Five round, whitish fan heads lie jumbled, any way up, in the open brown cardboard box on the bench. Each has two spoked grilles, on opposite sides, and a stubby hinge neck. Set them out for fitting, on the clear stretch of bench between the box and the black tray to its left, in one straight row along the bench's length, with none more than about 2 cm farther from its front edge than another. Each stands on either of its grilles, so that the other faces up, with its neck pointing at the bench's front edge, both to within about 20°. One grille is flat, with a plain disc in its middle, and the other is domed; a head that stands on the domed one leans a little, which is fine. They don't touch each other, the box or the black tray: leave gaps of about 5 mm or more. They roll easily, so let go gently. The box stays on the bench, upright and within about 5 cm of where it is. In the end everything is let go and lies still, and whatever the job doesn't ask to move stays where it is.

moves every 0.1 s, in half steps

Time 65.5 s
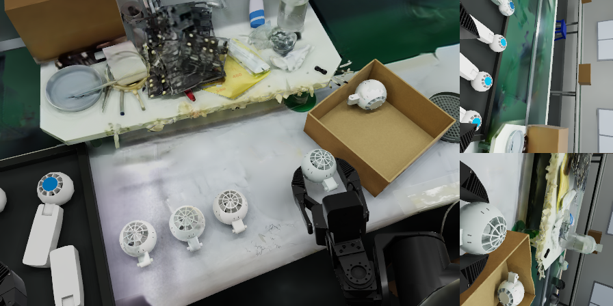C562 R541669340490527596597480516061e630638272 L415627284449527582585502553095e483657185

R498532499506502494490
R496518502505500496490e485516461
R494514501e486514455
R504522501
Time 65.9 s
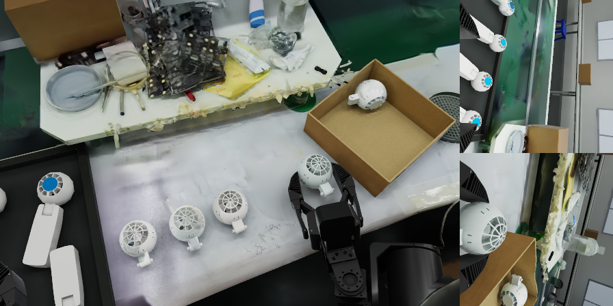C562 R540673341491525596596478515061e628641266 L415627284449527582585502553095e483657185

R502520501
R500514500
R497508501e493504478
R497506501e492504476
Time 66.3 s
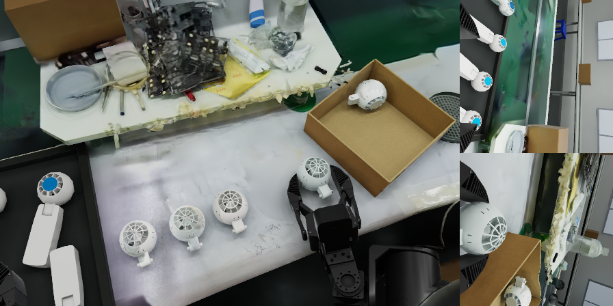C562 R540676341490524597596478515061e627641264 L415627284449527582585502553095e483657185

R503504499500502500514
R502502501500500500508
R500502500500500500506
hold
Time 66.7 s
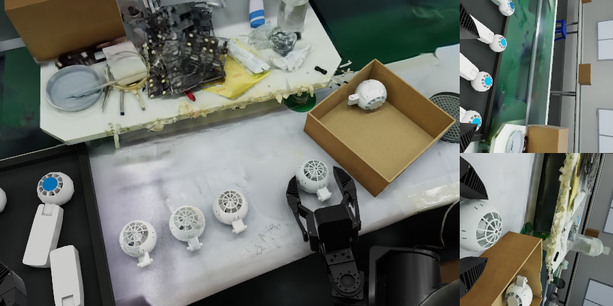C562 R540676341491524597596478515069e627642262 L415627284449527582585502553095e483657185

hold
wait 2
R500496488
R501492477
R501492469
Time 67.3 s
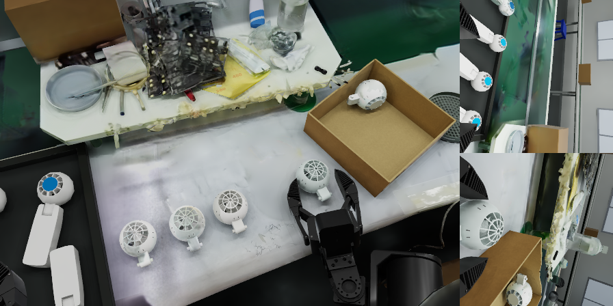C562 R540675338491524597596478514069e627641261 L415627284449527582585502553095e483657185

R502494468
R502494468e505494467
R501492469e504492462
R505494470
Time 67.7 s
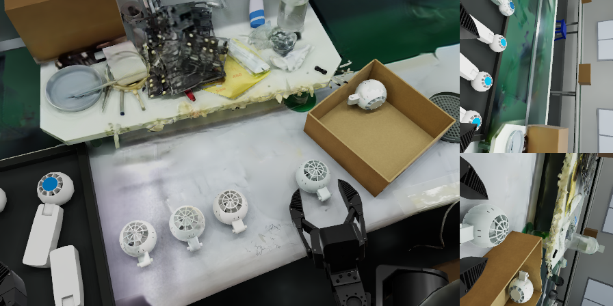C562 R541673332491524597596478514069e628640256 L415627284449527582585502553095e483657185

R503494473
R501486484
R499476494e503494478
R501470498e501494477
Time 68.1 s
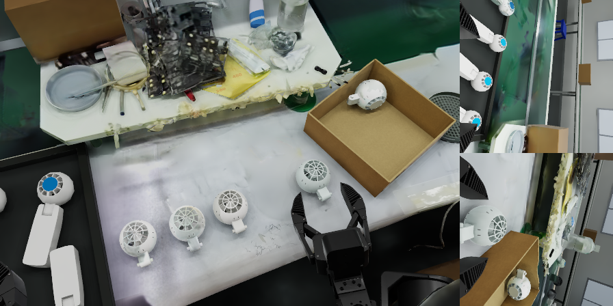C562 R541670330491524597596478515069e629639253 L415627284449527582585502553095e483657185

R503470499
R502470501
R500470500
R501470498
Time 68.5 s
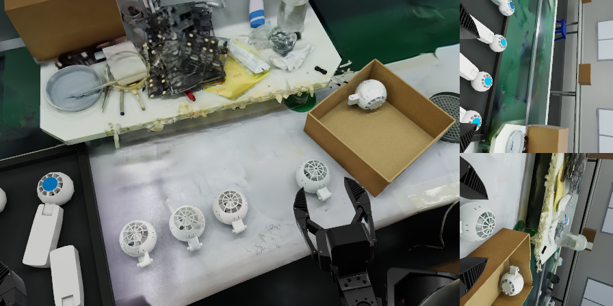C562 R541664330491524597596478515069e629638252 L415627284449527582585502553095e483657185

R500470500e500496481
R502482501e497496479
R503482499
R503476499
